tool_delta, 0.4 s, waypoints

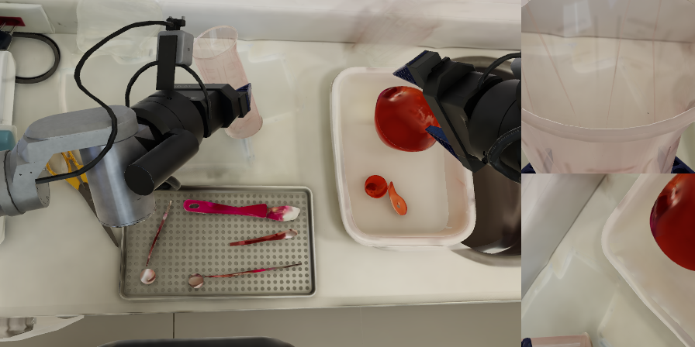R 281 595 272, -12 82 56, 63 50 -59, 91. L 50 734 342, 47 58 67, 85 -49 -18, 60. Camera 837, 13 95 27, 99 -13 0

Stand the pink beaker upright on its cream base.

R500500500500499501501 L479535495498525552488
